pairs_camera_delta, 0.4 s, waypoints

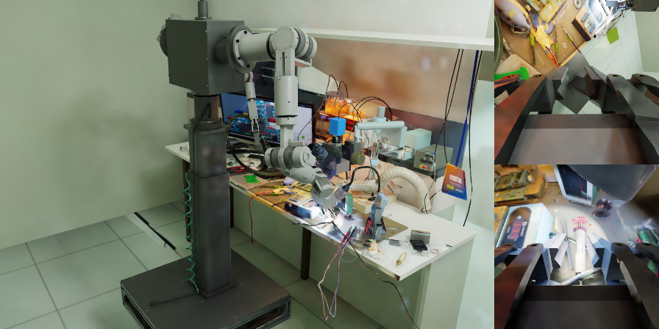R 362 216 1918, 30 52 80, 77 36 -52, 32. L 52 -108 2158, 13 98 -14, -7 -13 -99, 26. Base. Camera 907, 0 -94 -34

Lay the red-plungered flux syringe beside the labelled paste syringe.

R: position x=+6 y=+17 z=+16 rotation rx=+0.1 ry=+0.0 rz=+0.1 grip=+2 | L: position x=+0 y=+0 z=+0 grip=-1 | base forward=+0 left=+0 turn_left=+0.0
